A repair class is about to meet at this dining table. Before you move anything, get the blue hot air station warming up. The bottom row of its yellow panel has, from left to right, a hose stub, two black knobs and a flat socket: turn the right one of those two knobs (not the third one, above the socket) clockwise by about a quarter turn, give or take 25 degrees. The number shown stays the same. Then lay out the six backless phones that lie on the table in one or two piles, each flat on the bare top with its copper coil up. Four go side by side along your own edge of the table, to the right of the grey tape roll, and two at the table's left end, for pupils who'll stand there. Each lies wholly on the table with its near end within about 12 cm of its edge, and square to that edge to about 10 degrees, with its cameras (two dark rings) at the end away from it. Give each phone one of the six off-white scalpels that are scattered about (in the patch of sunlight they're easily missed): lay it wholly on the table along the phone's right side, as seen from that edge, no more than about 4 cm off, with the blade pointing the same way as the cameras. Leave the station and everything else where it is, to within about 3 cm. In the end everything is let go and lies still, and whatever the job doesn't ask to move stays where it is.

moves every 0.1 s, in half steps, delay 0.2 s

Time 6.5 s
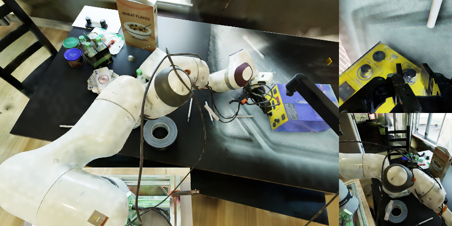C564 R628695345559561446501566575033e497612317

R496508499
R497506498
R498504499
hold
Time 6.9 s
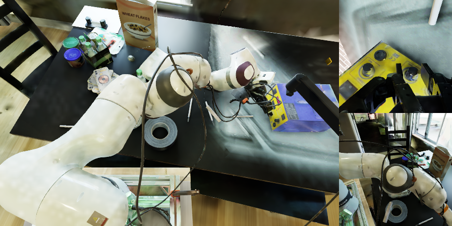C564 R628694345557562446501565576033e497611317

hold
R501500498498498499467
R501500498498498499467
R501500498498498499470
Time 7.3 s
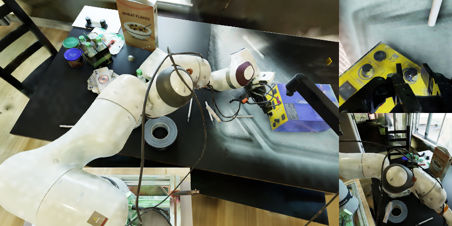C564 R628695345557562446501565576032e497611317

R500500497498498499480
R501498496498500499483
R501498496498500499483
R501498496498500499483
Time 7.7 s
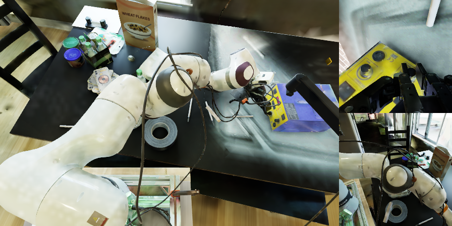C564 R628695346558562447500565576018e497611317

R501498496
R501498496
R501498496
R501498496
R501498496510502500490
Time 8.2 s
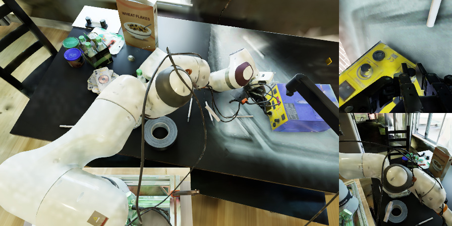C564 R628695346558561446500566575018e497611317

R501498496517502501490
R501500498539502502490
R501500498557502501490
R500500500573500503490e487386520
R502500501582500502490e509374504
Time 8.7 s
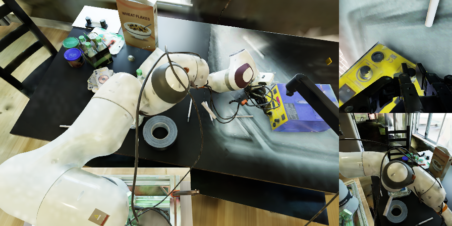C564 R628695346559566453502557582018e494607320

R502500501588498504490
R500500503590498504490
R500498503589498505490
R500498503588498504490
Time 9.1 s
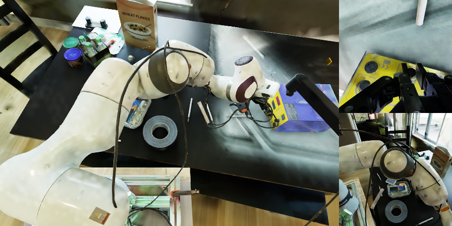C564 R628695346560577478502526596018e494595321

R500502503581498506490
R500498503561500506490
R500498503561500506490
R500498503566500503490
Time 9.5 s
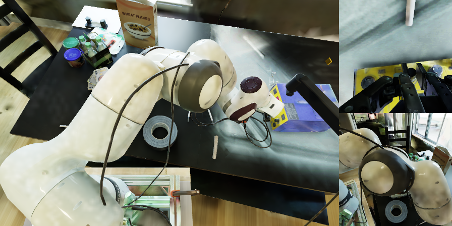C564 R628695347560579512501485599018e508581309

R501496506576500503490e632542271
R501496506579498502490e616574264
R501496506577500501490e588604273
R501496506563502500490
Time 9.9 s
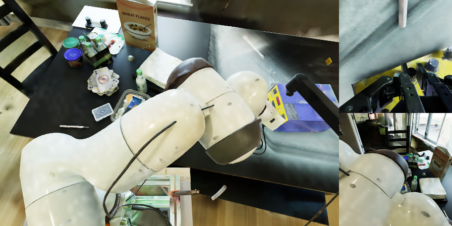C564 R628695347560573534500457590018e524580286

R501498506547506501490
R501498506530506500490
R501498506517504501490
R500498503510504503490
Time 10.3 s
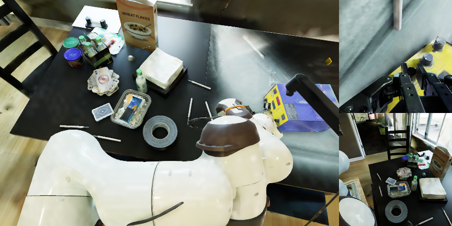C564 R628695348559560554499434575018e533591261

R500498503508502503490
R500498503508502503490
R500498503508502503490
R500498503508502503490
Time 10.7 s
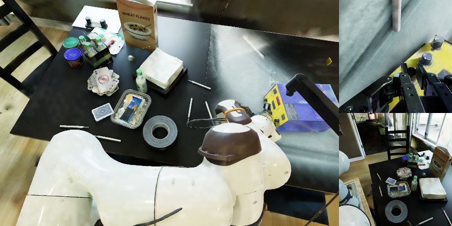C564 R628695348560558555500432573018e534593259

R500498503508502503490
R500498503508502503490
R500498503508502503490
R500498503508502503490
R500498503508502503490
R500498503508502503490
R500498503508502503516
R500498503508502503516
R500498503508502503516
R514488498507504500507
R527478491506504499500
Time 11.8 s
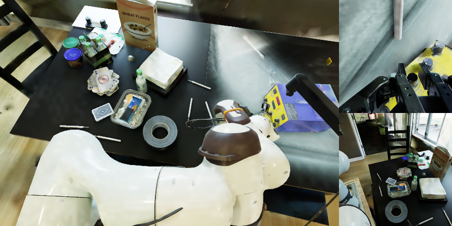C564 R625697349558559556500431573030e534594259

R528478486
R527480488
R519486495
R512492501
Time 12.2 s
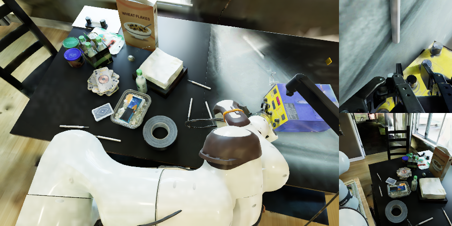C564 R626696348559558557501430571033e534595258

R504498505
R500500507
R489494501498496499500
R480488497496492499500
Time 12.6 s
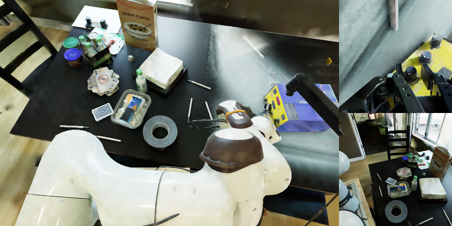C564 R628694347559557557502429570033e534594257

R447478497488482499500
R414468494478472499500
R369464500464458498500
R338458504452450496500
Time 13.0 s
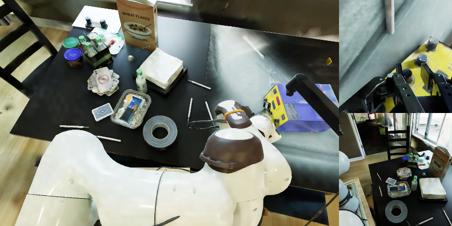C564 R626694349558557558498430571033e534592257

R316460513444446495500
R307462521438446493500
R308462527439452491500
R316458530440456489500
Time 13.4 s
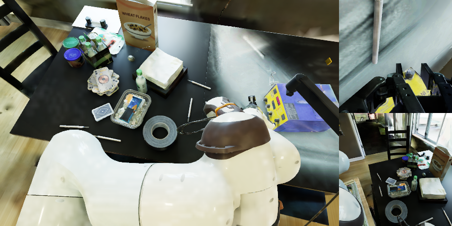C564 R606690356545566560478443579033e531578261

R324450532447462487507
R332444532453466486507
R338438530459468484511
R342434528465470483506
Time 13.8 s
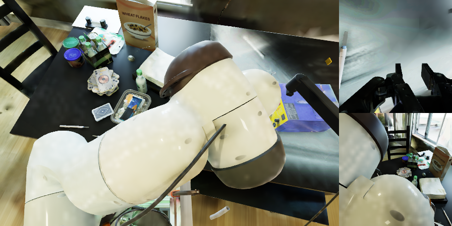C564 R579687367534578552457464583037e519559281

R345428528471470482510
R349424526475470481505
R352420525480470480509
R354416526483472479505
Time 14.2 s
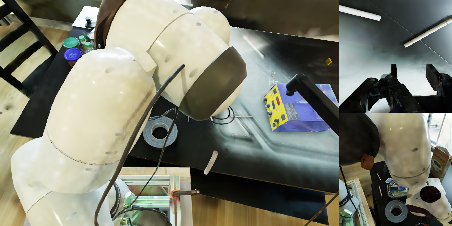C564 R554680379532583545441480578049e498546297

R353414524487470477510
R355412522488470476505
R353412521491468476510
R353414518494466475506
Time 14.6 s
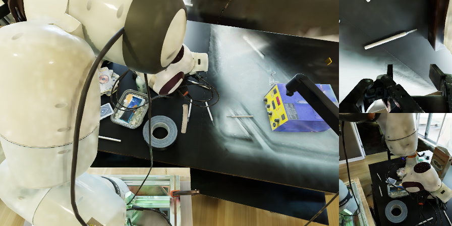C564 R531670389533583546428491569059e477537303

R352418515494464475509
R355422512494462475505
R353430508494460475509
R350438508495458476506
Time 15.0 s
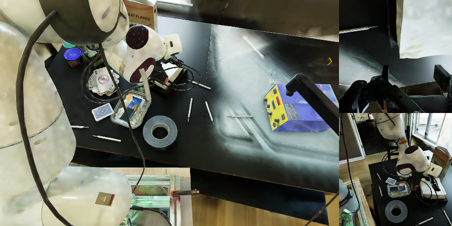C564 R507659397534579551417501555070e456532303

R348454502491456478509
R348466497489456479505e402482447
R349486490482454484509e402488447
R347500486478454486505
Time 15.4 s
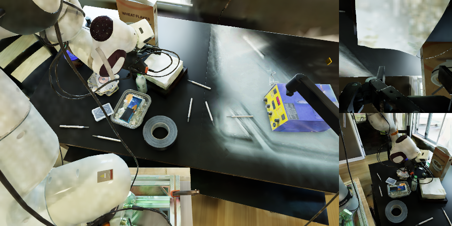C564 R477651403529577557406512532083e438529297

R354528476472452491505
R364550471465452493500
R380576466455454496500e431524488
R390592469448454498500
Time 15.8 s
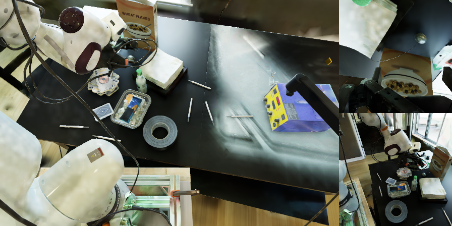C564 R453653402518582554402516510088e426529291

R402604470443454499500
R411612472439454501500
R431608475442456501500
R443602482446460501500
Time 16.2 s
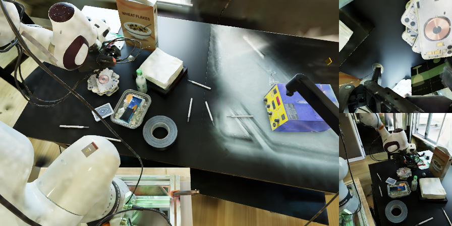C564 R432667395505595531402511483089e418532290

R468580493460468502500
R485560503473476502500
R497534510486486502500
R501516511493490502500
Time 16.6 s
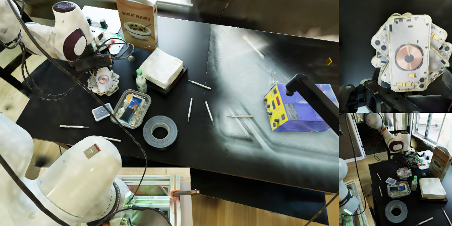C564 R422680389501600504407502464089e414539297

R503506510499494502500
R503502510500494503500
R504500508
R505500506
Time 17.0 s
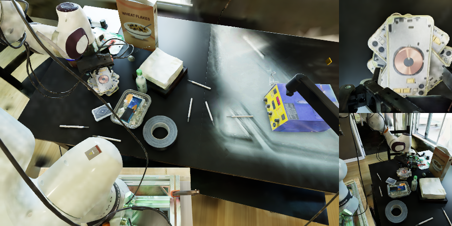C564 R421683390501600500408501460089e413543300

R505500506
R502500504
hold
hold
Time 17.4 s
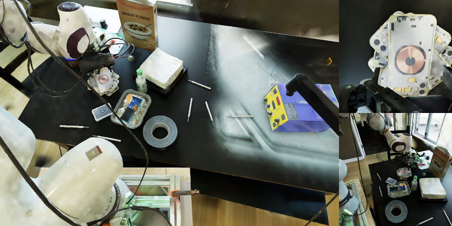C564 R422683391501600500409500458089e413543300

hold
hold
hold
hold
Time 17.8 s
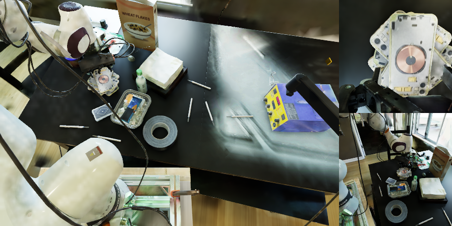C564 R422683391500600500409500458089e414543301

hold
R498512496
R498526493500504500500
R498538493
R501544496
R504542501
R506536505
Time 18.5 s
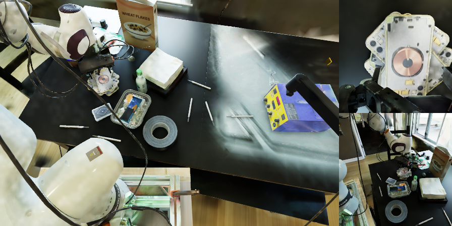C564 R421686389500600499409499459089e413544301

R506532509
R504524511
R503522512
R503522512
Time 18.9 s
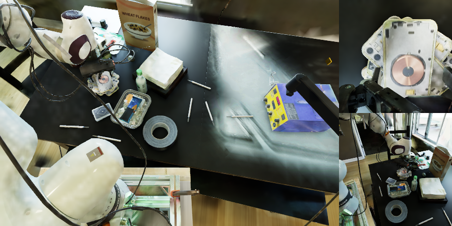C564 R421690388500600498409499459089e412546303

R503524512
R504520511
R504516511
R504510511
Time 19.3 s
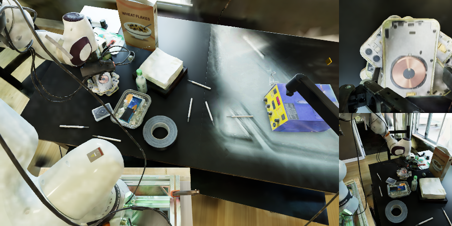C564 R421692388500600498409499459089e412547304

R503508510
R503506510
R502508507
R502506504
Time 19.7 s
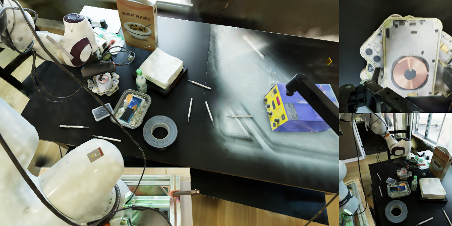C564 R421693389500600499409499460089e412548304

R502504504
hold
hold
hold
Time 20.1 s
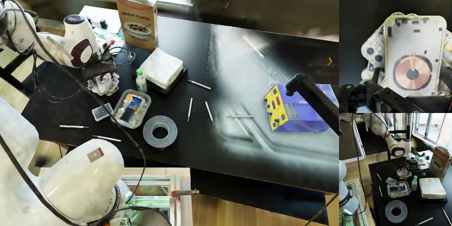C564 R421694390500600500409500460089e412549305

hold
hold
hold
R500498497500500500460
R500498497500500500460
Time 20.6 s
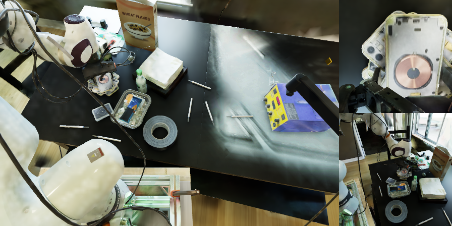C564 R421694390500600500409500460089e412549305

R500498497500500500460
R501500498500500500460
R502500497500500500460
R502500497500500500460
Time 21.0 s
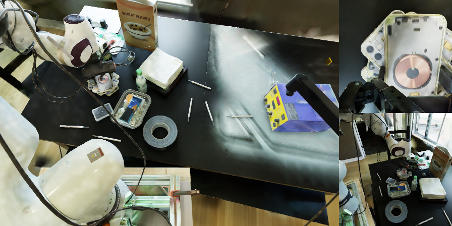C564 R421694390500600500409500459076e412549305

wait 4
R502476497
R502452497
R512396497500502500490
R518344493500504500490
R535300484497508500490
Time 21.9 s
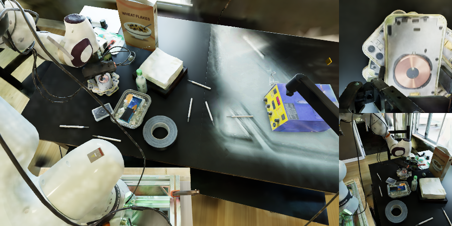C564 R422693391500600501409501460076e412548304

R548280474495512504490
R581292464494514505490
R610314458494516505490
R645360450494518505490
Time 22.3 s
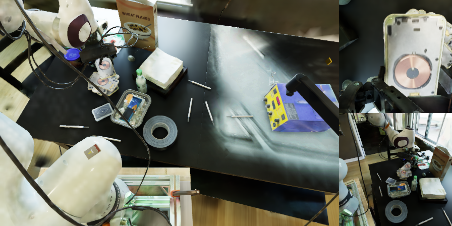C564 R429668394502600503408503461076e417537296

R665396445494520505490
R676440438495520504490
R681468435495518504490
R682492430495516504490
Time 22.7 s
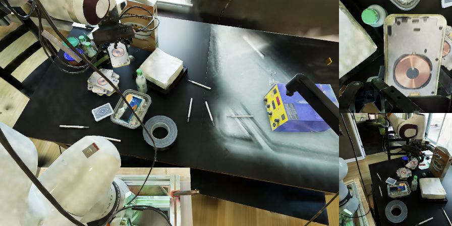C564 R453648391501600502405502470076e431525288

R682506428496516502490
R680516424496516502490
R675524423499516502490
R670530419502518501490
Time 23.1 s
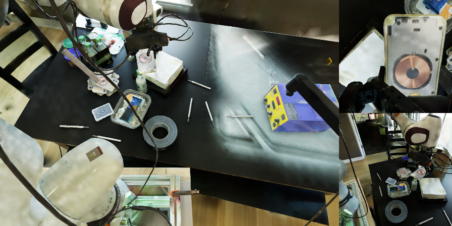C564 R483647381500600500402500479076e440522287

R670538416502518501490
R671544412500518500490
R669550411500518497490
R666556408498518496490
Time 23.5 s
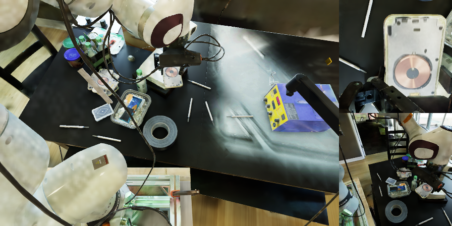C564 R510652368499600500401499488076e448523290

R663560406498518496490
R659562400497518498490e568546560
R659564400497516498490
R659564400498516499490
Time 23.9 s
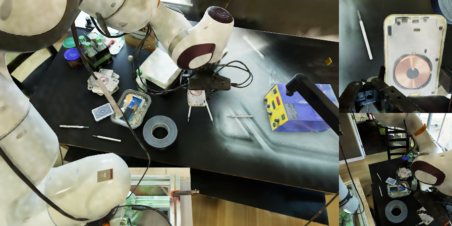C564 R535661351499600501400499498076e456527296

R659566400500516497490
R658572399500514497490
R655578397498512499490
R652586397498512499490
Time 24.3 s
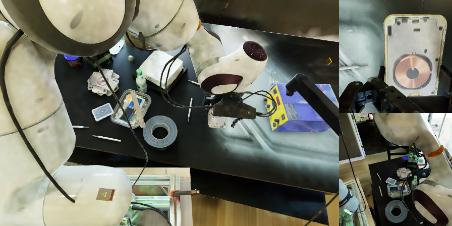C564 R560672329499600501400499509076e471535303

R649592398498510499490
R636596408498508499490
R624598417498506499490
R593582448
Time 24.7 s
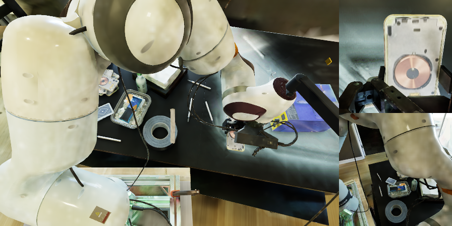C564 R580685309499600500401499516076e488546305

R569566475
R543550503
R529540522
R521532526
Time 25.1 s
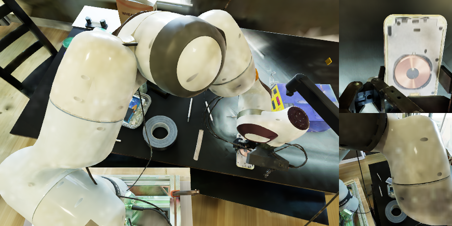C564 R589696299499600499402499518076e499556305

R517528523
R519520517
R519514515
R520506513
